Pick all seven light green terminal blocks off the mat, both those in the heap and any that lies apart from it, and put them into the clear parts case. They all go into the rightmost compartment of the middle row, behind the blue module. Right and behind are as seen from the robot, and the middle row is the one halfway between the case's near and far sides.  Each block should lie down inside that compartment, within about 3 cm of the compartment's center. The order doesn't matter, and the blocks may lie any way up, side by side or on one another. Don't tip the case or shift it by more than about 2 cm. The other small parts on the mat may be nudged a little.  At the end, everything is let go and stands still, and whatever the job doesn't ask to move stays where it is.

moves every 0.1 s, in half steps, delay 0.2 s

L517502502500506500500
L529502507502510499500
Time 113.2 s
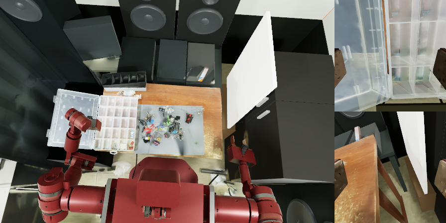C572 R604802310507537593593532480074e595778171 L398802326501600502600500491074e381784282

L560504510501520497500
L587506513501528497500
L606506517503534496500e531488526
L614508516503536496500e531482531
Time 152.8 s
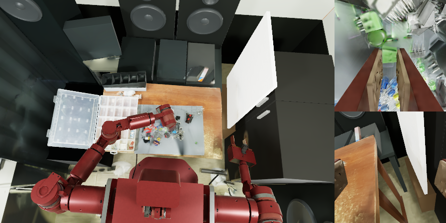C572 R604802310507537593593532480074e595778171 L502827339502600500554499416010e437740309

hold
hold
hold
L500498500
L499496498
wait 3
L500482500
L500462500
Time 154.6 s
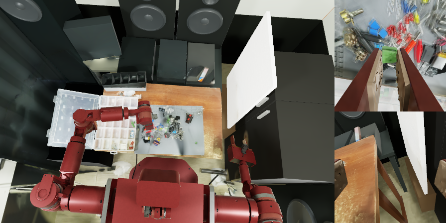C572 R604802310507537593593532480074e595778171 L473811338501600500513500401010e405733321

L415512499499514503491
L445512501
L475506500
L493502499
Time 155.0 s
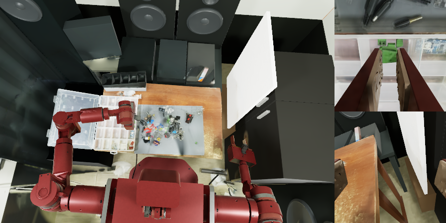C572 R604802310507537593593532480074e595778171 L452812339499600500496500400010e385735319

hold
hold
L503508501
L505518502
L504538500
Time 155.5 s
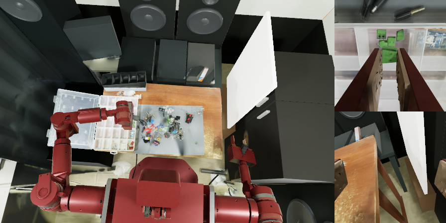C572 R604802310507537593593532480074e595778171 L450812339499600500496500400010e382736319

L504552500
L502542499
L500526500
L500516500500502500514
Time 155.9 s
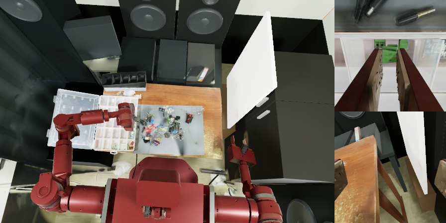C572 R604802310507537593593532480074e595778171 L451819339499600500496500400010e384739318

L502508499
L500502500500500500495
L500500500500500500489
hold
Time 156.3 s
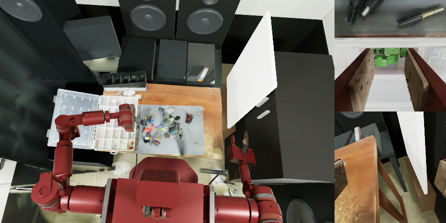C572 R604802310507537593593532480074e595778171 L451823339499600500495500400021e384741317

hold
hold
L500482500
L500464500
L520438503500502496500
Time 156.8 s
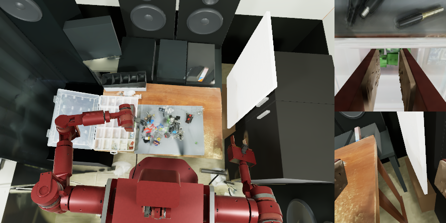C572 R604802310507537593593532480074e595778171 L451823339499600500495500400015e384741318

L537420505498504492500
L581456510495510482500
L619498512494514473500
L629512510494514473514e572534494
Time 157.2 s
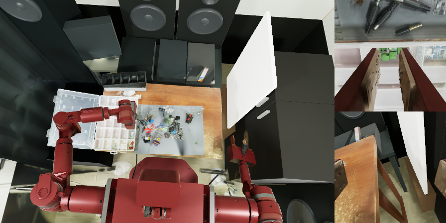C572 R604802310507537593593532480074e595778171 L455812339502600499494499400014e385736319

L629512510494516473514e582536491
L630514507493516472500
L631514509495514471500
L615526509497512474500
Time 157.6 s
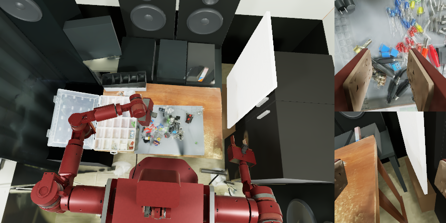C572 R604802310507537593593532480074e595778171 L481812342521598494481498402028e400740319

L604540506497512479500
L562542500498506488500
L525540495
L506522499
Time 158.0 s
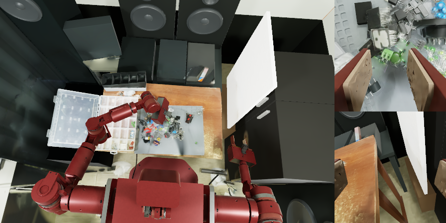C572 R604802310507537593593532480074e595778171 L507819345539591488470501405028e419745315

L502506499
hold
hold
hold
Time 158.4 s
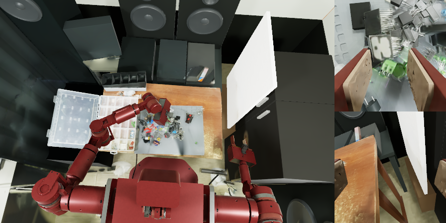C572 R604802310507537593593532480074e595778171 L508823345540591488471500404028e422747313

L503500501500500500472
L503502501500500500472
L503502498
L504504500
L504504500
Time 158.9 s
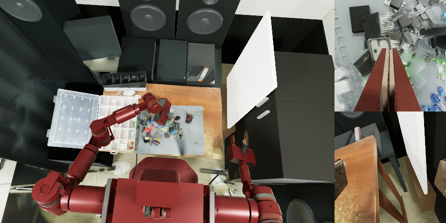C572 R604802310507537593593532480074e595778171 L509823345540591488470500404000e423747313

L504502500
L503502501
L500504500
L498506501
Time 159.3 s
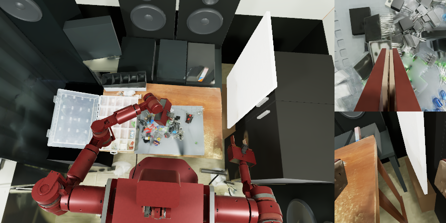C572 R604802310507537593593532480074e595778171 L510824345540591488470500404000e424747312

L500504500e500490504
L500504500e498488505
L500500500
L500500500
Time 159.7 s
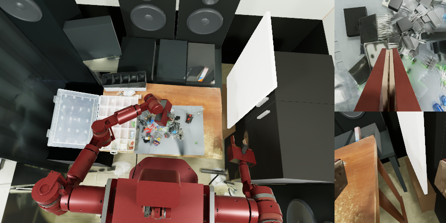C572 R604802310507537593593532480074e595778171 L510825344540591487470500405000e424746312

hold
hold
L496500505
L492502507
L494502506
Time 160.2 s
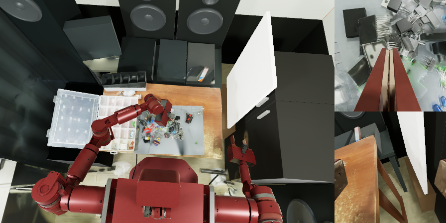C572 R604802310507537593593532480074e595778171 L510825344540591487470500405000e424746313

L494500506
L492500507
L492502507
L494500506
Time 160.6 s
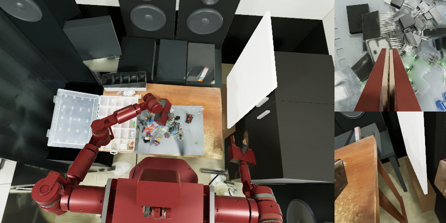C572 R604802310507537593593532480074e595778171 L510825345541590487470500405000e424746313

L494500506
L493500504
L495502503
L497502504
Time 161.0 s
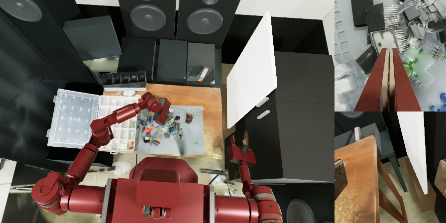C572 R604802310507537593593532480074e595778171 L508825346541590487470500405000e423746313

L500494500
L498488501e493484508
L496488500500500500530e490484510
L494488501500500500530
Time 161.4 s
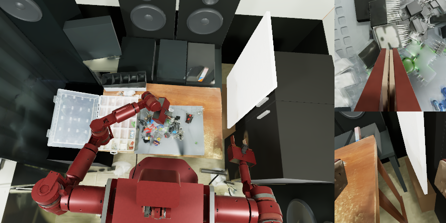C572 R604802310507537593593532480074e595778171 L507824347540591487470500405000e422745313

L496494500500500500511
hold
hold
hold
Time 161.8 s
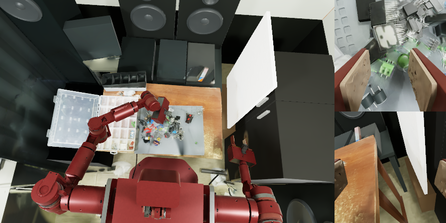C572 R604802310507537593593532480074e595778171 L506823347540591487470500405031e421743315

hold
L498504501
L497508504
L497508504
L499506503
L498508501
L500510500
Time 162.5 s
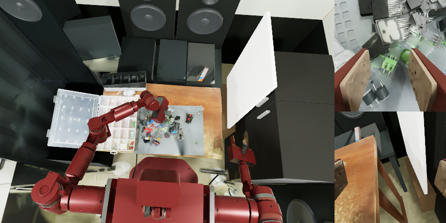C572 R604802310507537593593532480074e595778171 L505823348540591488470500404031e421744315

L500512500
L499512498
L499508498500500500470
L502502499500500500470
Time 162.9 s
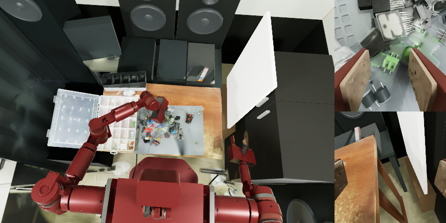C572 R604802310507537593593532480074e595778171 L505826348540591488470500404031e421744314

L500500500500500500490
L500500500500500500490
L500500500500500500490
hold
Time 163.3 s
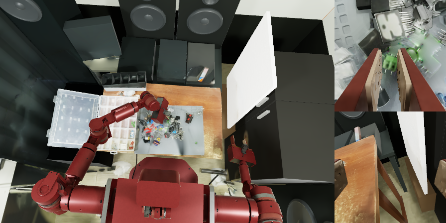C572 R604802310507537593593532480074e595778171 L505826348540591488471500404011e421744314

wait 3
L500486500
L500470500
L482444496500498504490
L465426494501496511490
L424444492505490520490
L394468483504486528490
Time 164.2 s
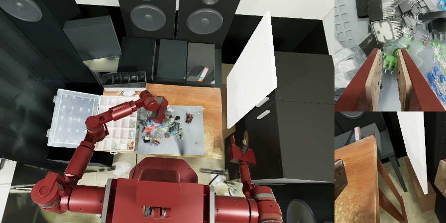C572 R604802310507537593593532480074e595778171 L503818347538592488472499404011e416741317

L382484481505486529490
L383490479508484530490e429492505
L384492480508484530490e438500500
L385492479508484530490
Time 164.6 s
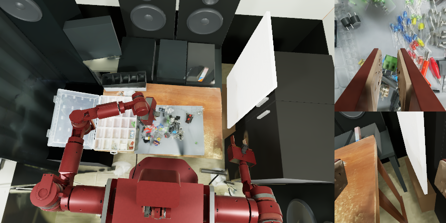C572 R604802310507537593593532480074e595778171 L482812342520598494483497402011e402734321

L393500480506488522490
L406508484505492513490
L431510488504494507490
L461510492
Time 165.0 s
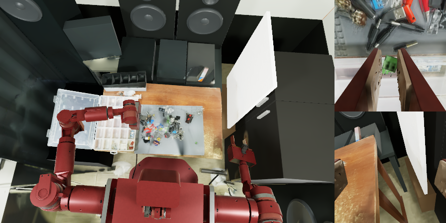C572 R604802310507537593593532480074e595778171 L459811338502600500494500400011e389734321

L480506497
L493502499e495512496
Le498510497
hold
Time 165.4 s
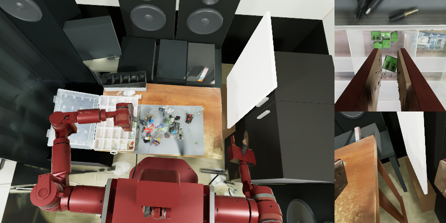C572 R604802310507537593593532480074e595778171 L450812337500600501495501400011e382735319

hold
hold
L497508499
L496518497
L496534497
